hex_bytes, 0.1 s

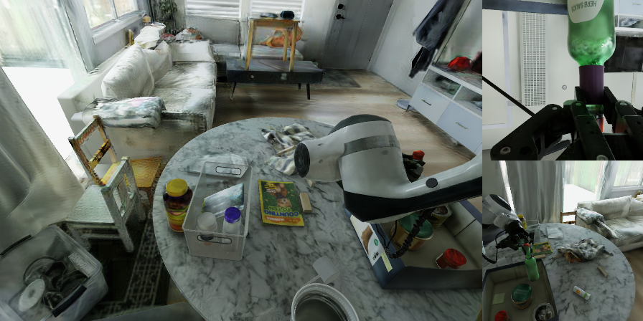R 457 347 456, 94 20 28, -29 0 96, 23. Camera 595, 3 63 78, 100 -5 0

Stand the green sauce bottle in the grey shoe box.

8008008007FD7FC80EFFE
